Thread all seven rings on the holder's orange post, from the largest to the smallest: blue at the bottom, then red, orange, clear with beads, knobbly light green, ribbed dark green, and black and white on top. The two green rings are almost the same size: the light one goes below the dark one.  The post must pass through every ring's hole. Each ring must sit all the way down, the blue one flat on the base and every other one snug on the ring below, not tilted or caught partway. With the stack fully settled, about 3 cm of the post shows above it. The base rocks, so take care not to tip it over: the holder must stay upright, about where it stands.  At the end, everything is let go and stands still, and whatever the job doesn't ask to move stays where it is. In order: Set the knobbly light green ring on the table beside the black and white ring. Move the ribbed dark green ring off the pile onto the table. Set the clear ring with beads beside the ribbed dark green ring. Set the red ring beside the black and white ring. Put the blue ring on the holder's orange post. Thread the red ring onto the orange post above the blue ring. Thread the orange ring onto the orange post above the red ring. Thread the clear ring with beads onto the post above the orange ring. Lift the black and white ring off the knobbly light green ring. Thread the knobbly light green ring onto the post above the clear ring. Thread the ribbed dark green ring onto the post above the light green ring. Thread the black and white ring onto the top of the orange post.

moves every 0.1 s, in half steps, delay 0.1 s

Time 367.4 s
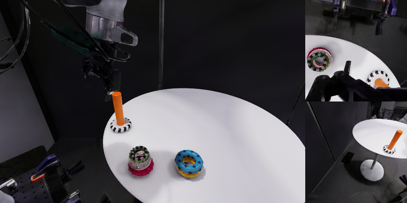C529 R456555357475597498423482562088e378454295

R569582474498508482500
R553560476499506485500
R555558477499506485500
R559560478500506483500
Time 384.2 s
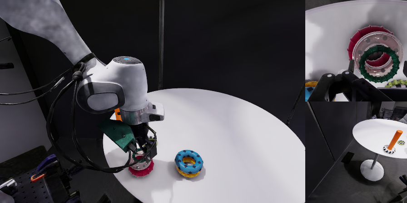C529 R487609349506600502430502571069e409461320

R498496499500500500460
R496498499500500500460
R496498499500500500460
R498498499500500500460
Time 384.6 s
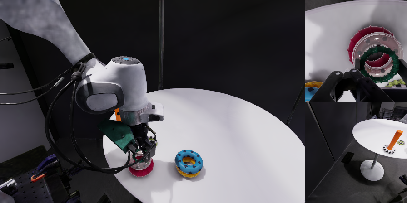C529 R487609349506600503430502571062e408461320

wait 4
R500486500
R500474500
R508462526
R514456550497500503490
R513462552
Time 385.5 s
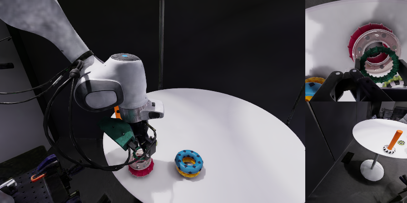C529 R487605351507600504429502571062e407460319

R522476569496502505490
R529490580496502505490
R533502586494502506490
R541514593494502506490
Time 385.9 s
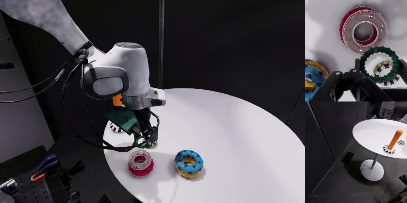C529 R489601360506600505429501570062e406460320

R546524597491504507490
R547530595491504507490
R548534598492504506490
R549538600494504506490
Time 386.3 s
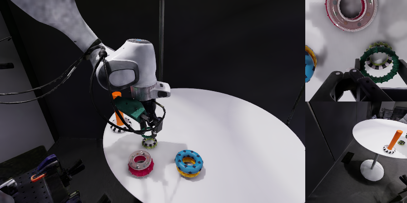C529 R494601374505600503428501570062e411464327

R546538597494504506490
R546540597494504506490
R547542600494504506490
R545544599494506506490
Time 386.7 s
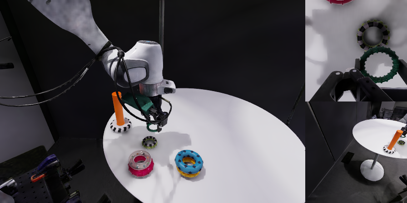C529 R500605386504600502428501569062e417470335

R543552594494506506490
R537556586494504506490
R531554573494504506490
R527550563496504505490
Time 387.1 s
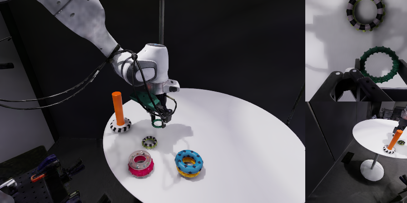C529 R504610397503600501428501569062e422476341

R522544552496504505490
R516532540496504505490
R509530529496504505490
R505530523496506505490
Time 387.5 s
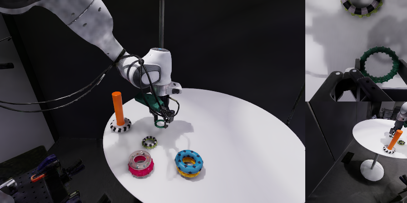C529 R507614402502600501428501569062e425481345

R502532518496506505490
R500534517497504503490
R500534517497504503490
R500534517
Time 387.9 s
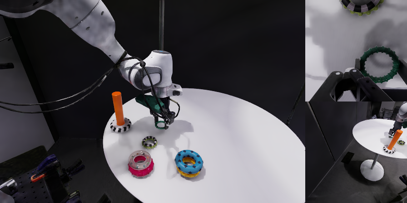C529 R507616402502600501428501570062e426483346

R502530518
R504526518
R504522518497504501516
R506518519497504501516
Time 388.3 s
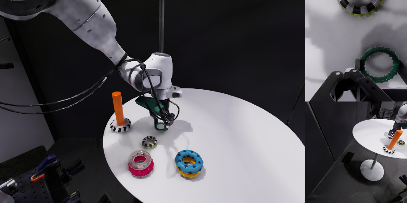C529 R506618402501600500428501570062e427484346

R504518518497504501516
R504516518497504501509
R503518516
R502516513
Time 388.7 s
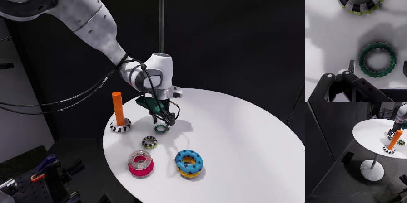C529 R507619403501600500429501570077e427485347

R501512509
R501506504
hold
R502494494
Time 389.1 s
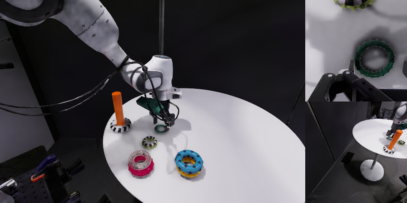C529 R507621405500600499430501571077e428487349

R501494492
R500496494
R497496497
R496496499
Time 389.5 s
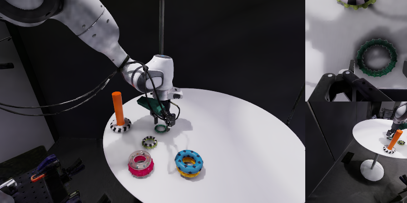C529 R508620404500600499430501571077e428487349

R496496499
R496496499
R497496497
R497496497
R497496497
R497496497
R497498497
R497498497
R495500496
R495500496
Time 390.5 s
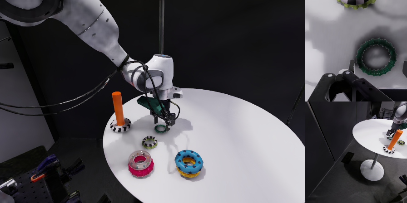C529 R508620404500600499430501571077e428487349

R496502499
hold
hold
hold
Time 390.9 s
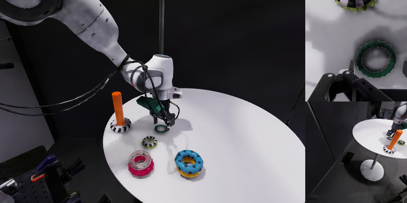C529 R507620404500600499430501571077e427486348

hold
R501482503
R501464503
R494452475502500501500
R485446446503500503500
R479448427504498506500
R474454412506498506500
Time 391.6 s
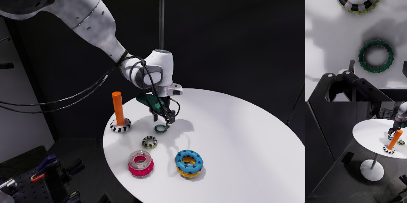C529 R506613400500600500430500571077e425481345

R472462405506498506500
R471466403506500506500
R479476429505500504500
R480478431505498504469
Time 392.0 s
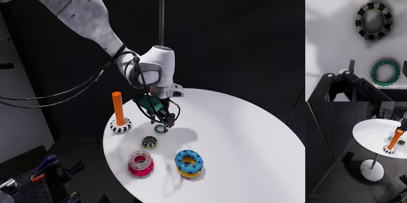C529 R503608386496600502430496571077e422474337

R479480427508498503469
R479480416508498503472
R487482434506500502481
R489482430506500500490
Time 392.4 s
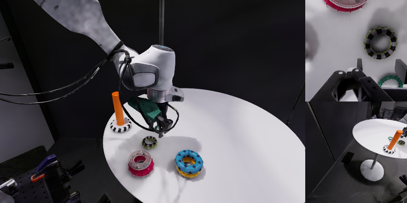C529 R499606375493600504430492571048e419469331

R488482428506500500500
R485482416508498501500
R492484433506498500500
R493486430506500500500
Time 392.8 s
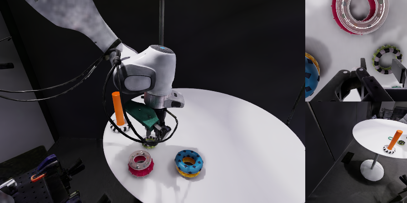C529 R496604364491599507430488571046e416466325

R490486426506500500500
R489488424506500500500
R492490433
R495496443504500499500
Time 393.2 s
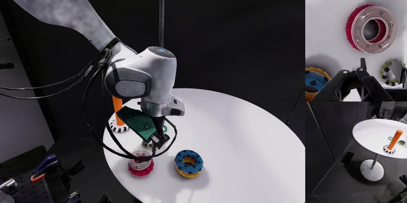C529 R494604355489599509431486571046e414463321

R497502454
R499508461
R504508465503498499500
R506508470
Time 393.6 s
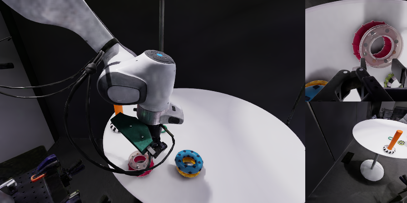C529 R491604347487599511431484570046e413462318

R511506474
R512504477
R514504478
R514504478
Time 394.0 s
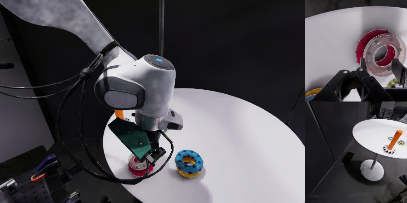C529 R490606344487598511431483570046e413462318

R514502479
R516500485
R519498490
R520496492
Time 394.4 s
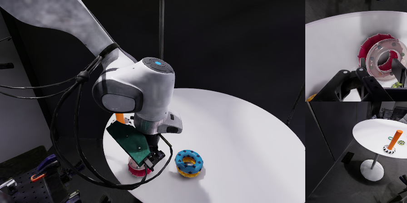C529 R489607342486598511431483570046e413462317

R519496494
R519496494
R515498495
R511498498
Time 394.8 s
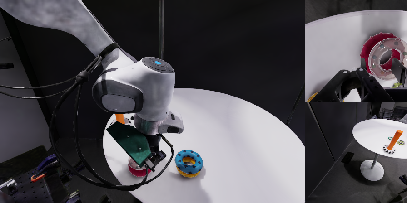C529 R491606341488599511430484570046e413462317

R506500500
R503500503
R502500505
R501500504
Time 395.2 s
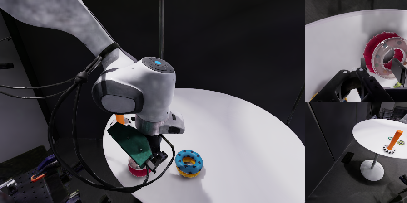C529 R491606341489599511430484570046e413462317

hold
hold
hold
hold
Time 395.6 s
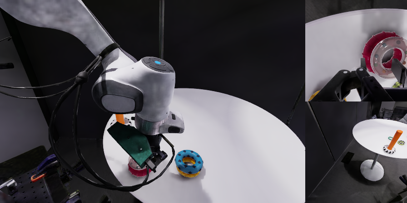C529 R491606341489599511430484570046e414462317

R501514504
R499530510
R499538510
R496544505
R497542501
R499534497
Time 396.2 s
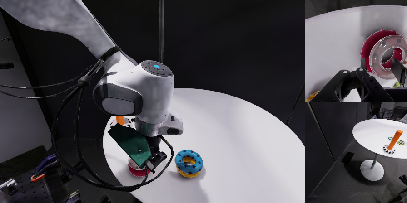C529 R491610343489599512431484570046e415463318

R499524497
R501518498
R501514498
R501512498
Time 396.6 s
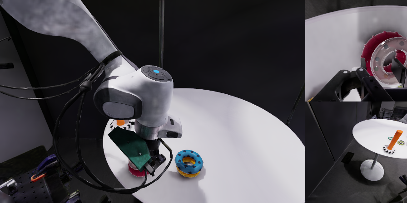C529 R491611343489599512430484570046e417464319

R501512498
R501512498
R501512498
R501508498
R502504501499500502460
R504500501500500500460
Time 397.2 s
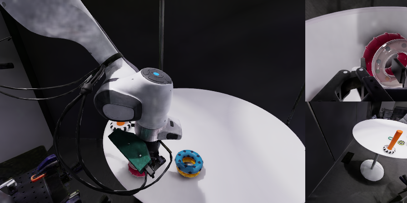C529 R490613343489599511430484570044e417464319

R504498501500500500460
R504498501500500500466
R502498501500500500475
R500500500499500502477
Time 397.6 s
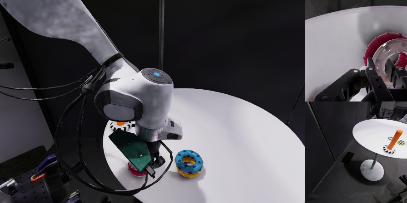C529 R491613343489599511430484570023e417465319

R500500500499500502477
R500500500499500502477
hold
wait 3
R496486499
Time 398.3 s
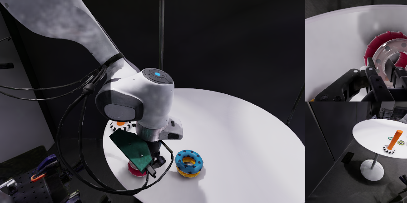C529 R491613343489599511430484570023e418465319

R498474499
R517464519
R536454536
R543452545
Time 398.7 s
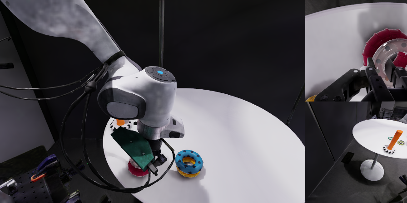C529 R493610345488599512430483569023e418465320

R552462557
R556476563
R563488567
R551500552
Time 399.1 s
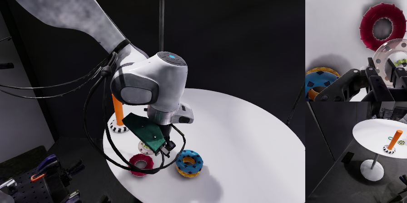C529 R500605353489598513430483569023e419466321

R558508552
R562510554
R571508562
R558508551
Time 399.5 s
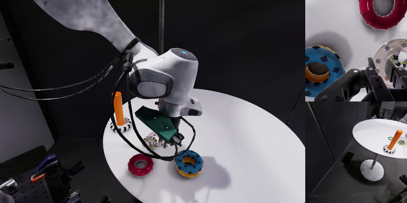C529 R509604362488598513430482569023e424471326

R562512552
R566516553
R574516560496502499490
R563514550
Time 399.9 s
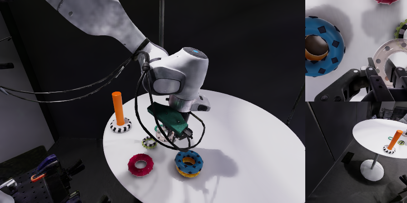C529 R517606369488598513430482569023e430476329

R560526547
R554534540
R550538539
R545536535
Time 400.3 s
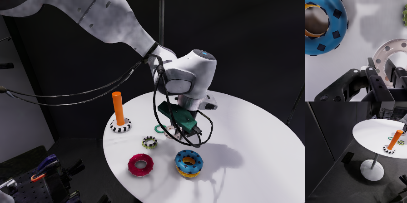C529 R525609375489598513430482569023e435483333

R540530531
R532518524
R522516516
R513514511
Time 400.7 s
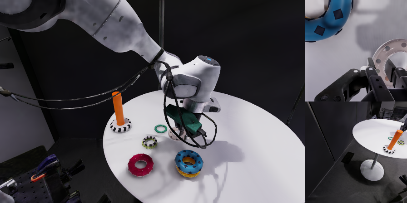C529 R530614379488599513430483569023e440490336

R506516506
R504516506
R504516506
R504514506
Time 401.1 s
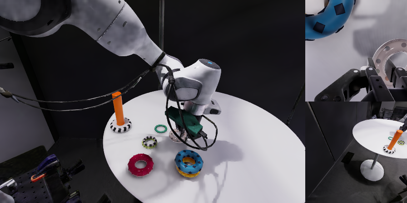C529 R530617379488599512430483569023e441492336

R506510506
R506508508
R507504509499502497518
R507500509501502498518
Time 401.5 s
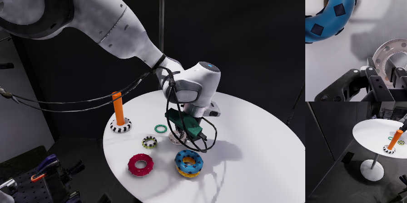C529 R530619379487598512430483569023e441493337

R508498507501502498518
R506498506501502498510
R506498506
R504500506
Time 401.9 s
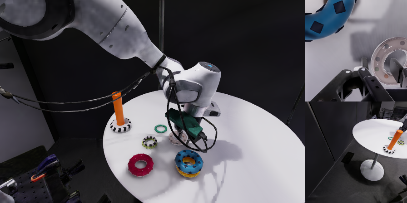C529 R530619380487598512430483569041e442493337

R503500503
hold
hold
R503502497
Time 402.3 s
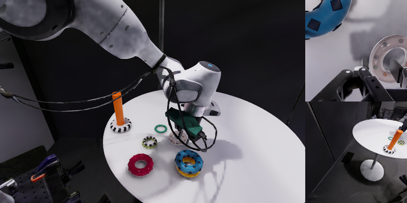C529 R530618380487598512431482570041e442493336

R503502497
hold
hold
hold
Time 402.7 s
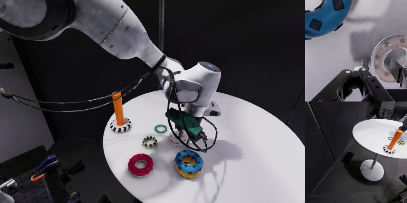C529 R531619380488599512430483570041e442493336

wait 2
R501482498
R504464495
R479442482
R450424467
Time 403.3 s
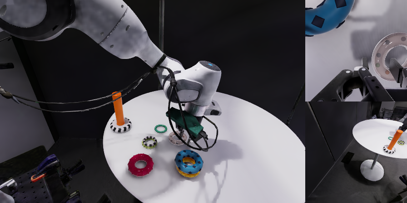C529 R532617380489599512430484570041e441491336

R420426450499500502511
R400436435499500504511
R396450429499500504508
R397462421
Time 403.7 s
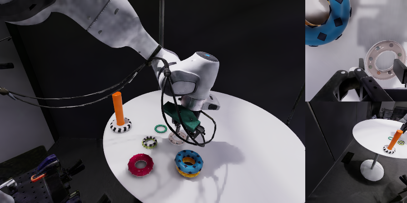C529 R525609375489599512431483571052e436483333

R398472417
R404476417
R405480415
R408480414
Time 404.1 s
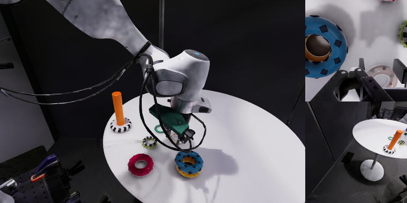C529 R516607367488599511432483571051e430476329

R411482415
R412486413
R415490417
R420494421
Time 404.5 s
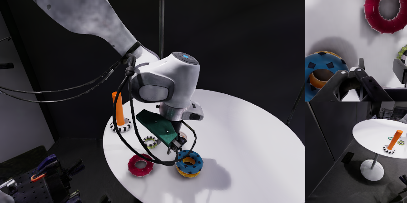C529 R505607354488599511432484571051e423469324

R435492439
R443500450
R453504460
R458508464
